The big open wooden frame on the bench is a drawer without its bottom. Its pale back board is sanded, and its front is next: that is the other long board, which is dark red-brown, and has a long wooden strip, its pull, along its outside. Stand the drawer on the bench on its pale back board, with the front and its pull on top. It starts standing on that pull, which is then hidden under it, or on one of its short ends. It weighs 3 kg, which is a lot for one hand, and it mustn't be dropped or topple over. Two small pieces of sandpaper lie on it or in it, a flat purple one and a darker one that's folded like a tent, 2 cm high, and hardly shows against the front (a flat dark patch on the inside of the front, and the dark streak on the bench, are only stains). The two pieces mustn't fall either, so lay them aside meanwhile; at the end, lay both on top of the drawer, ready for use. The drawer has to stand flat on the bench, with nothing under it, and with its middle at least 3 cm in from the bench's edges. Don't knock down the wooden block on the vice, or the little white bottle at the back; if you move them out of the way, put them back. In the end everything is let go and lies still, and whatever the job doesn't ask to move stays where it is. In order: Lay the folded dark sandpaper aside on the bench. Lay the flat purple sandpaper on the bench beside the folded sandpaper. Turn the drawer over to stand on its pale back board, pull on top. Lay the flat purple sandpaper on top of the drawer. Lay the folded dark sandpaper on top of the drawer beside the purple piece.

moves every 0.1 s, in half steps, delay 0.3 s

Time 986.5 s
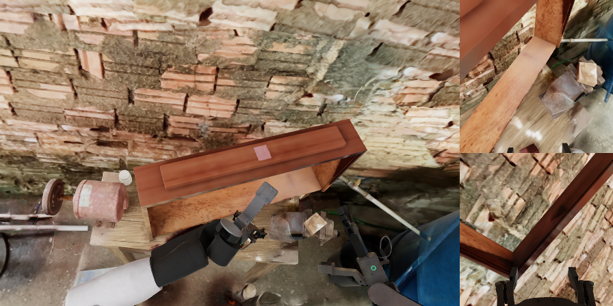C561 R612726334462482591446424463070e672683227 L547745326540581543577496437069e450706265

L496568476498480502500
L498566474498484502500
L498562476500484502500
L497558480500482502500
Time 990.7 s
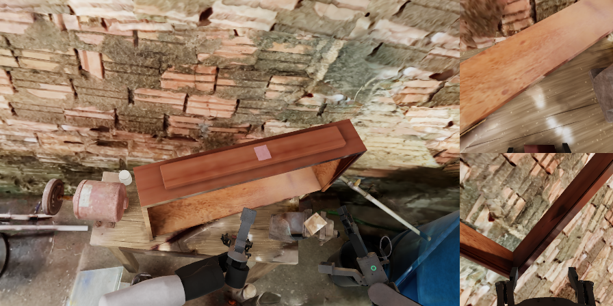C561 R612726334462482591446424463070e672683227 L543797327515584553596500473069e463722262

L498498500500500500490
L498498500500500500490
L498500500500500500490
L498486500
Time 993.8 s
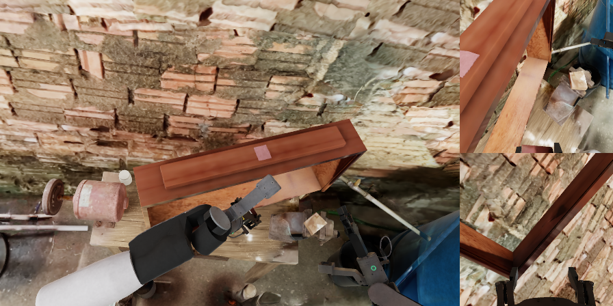C561 R612726334462482591446424463070e672683227 L544724330550575543560506420046e442688264

L477410556496512503490e520410511
L474436565495506505490e528410512
L469456572495500509490
L475470561493500507490
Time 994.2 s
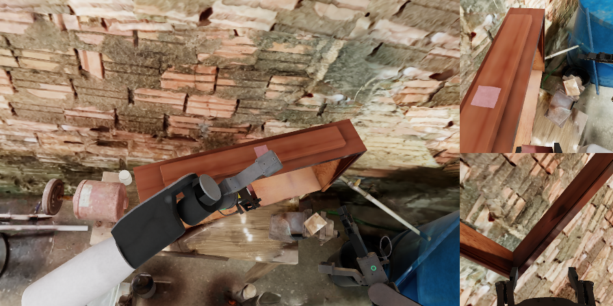C561 R612726334462482591446424463070e672683227 L541705336556575536549505413046e442675265

L477476560491502507490
L477482562491502507490
L477486558493500507490
L484490539495498507490e542464512
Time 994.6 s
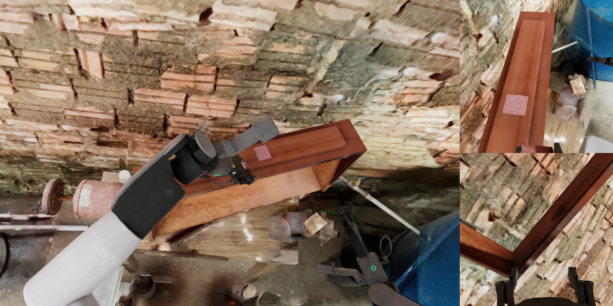C561 R612726334462482591446424463070e672683227 L536696348553579530546503411046e449661268

L490508524499504504490e530480507
L494520515498510502490
L492526513496506503490
L498522511498506502490
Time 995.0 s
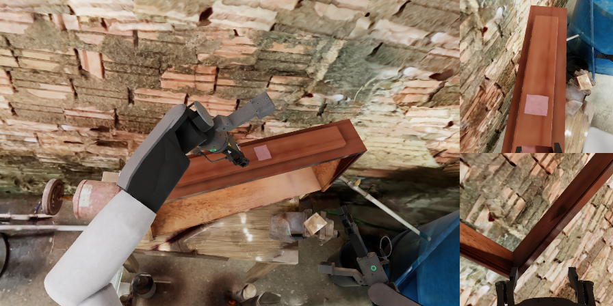C561 R612726334462482591446424463070e672683227 L532694358550583525544501410046e459653271

L499514504
L498514500
L500514500
L500514500
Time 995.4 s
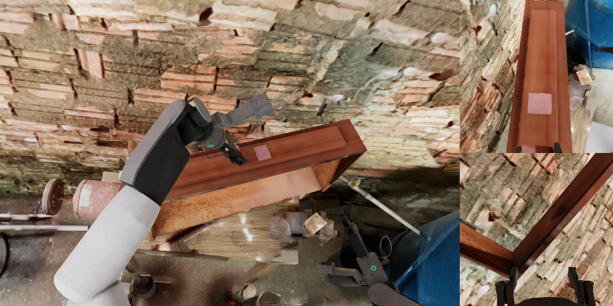C561 R612726334462482591446424463070e672683227 L531698360550584522539501408046e462653273

L500512500
L500512498
L500512498
L500506498
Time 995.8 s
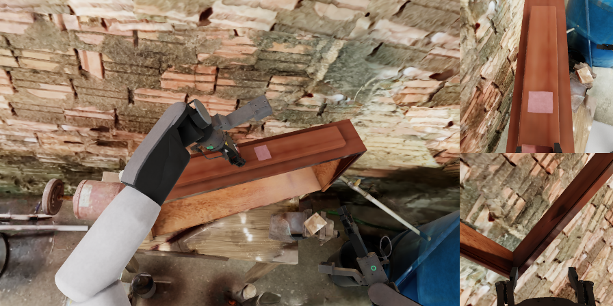C561 R612726334462482591446424463070e672683227 L531701360550584522539501408046e462654273

hold
hold
hold
L502500500500502498514
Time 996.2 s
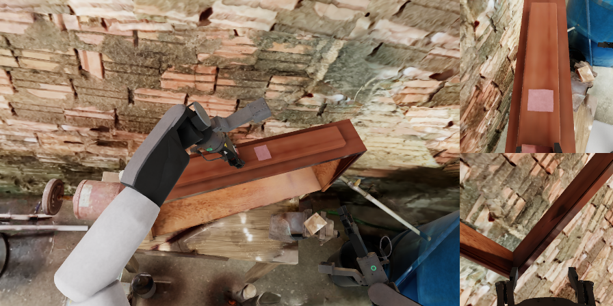C561 R612726334462482591446424463070e672683227 L531702360550584522539501408046e461655273

L502500500500502498514
L500500500500500500510
hold
hold
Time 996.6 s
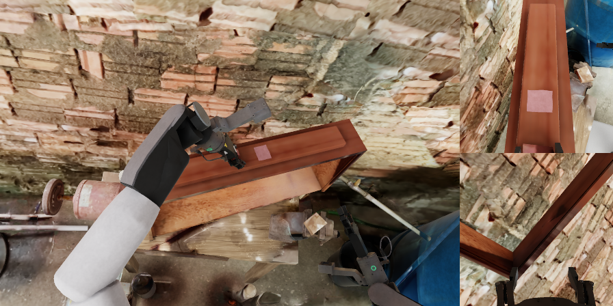C561 R612726334462482591446424463070e672683227 L531702360551584521538500408057e461655273

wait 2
L500470500
L500438500
L504426471
L511434440
